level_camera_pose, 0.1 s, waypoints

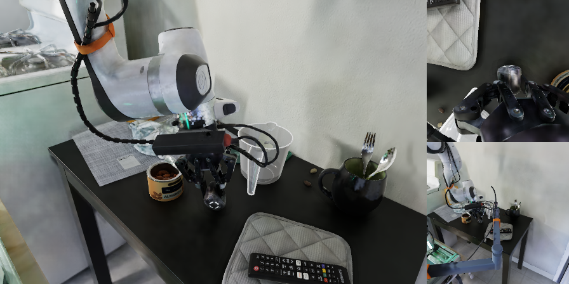R 11 435 498, 21 97 -14, -94 24 24, 33. Camera 474, 1 52 85, 100 -3 0
R503609374521597486406524524033

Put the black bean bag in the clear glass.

R503599377521597486406524523000
